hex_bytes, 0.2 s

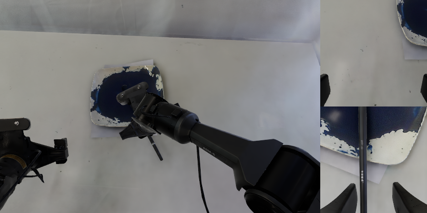R -27 628 352, -5 92 39, 89 -14 44, 39. L -284 570 265, -3 73 68, 100 -1 5, 99. Camera 711, 0 84 55, 100 0 0

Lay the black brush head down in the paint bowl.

7FA8007EB76783F7BD9997E57FB7F47FC82080D000
